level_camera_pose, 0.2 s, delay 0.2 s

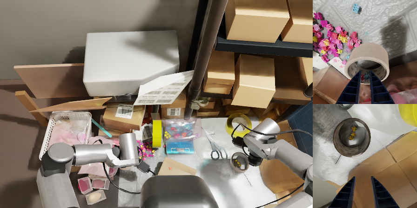R 477 1175 352, 27 96 -1, 52 -13 84, 30. L -122 1245 379, -13 97 19, -51 10 -86, 15. Camera 1307, 2 88 47, 100 -2 0
R619794338527596499552487584030 L469811345487597519449510414015

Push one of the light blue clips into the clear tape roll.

L467818347488598516461510409000
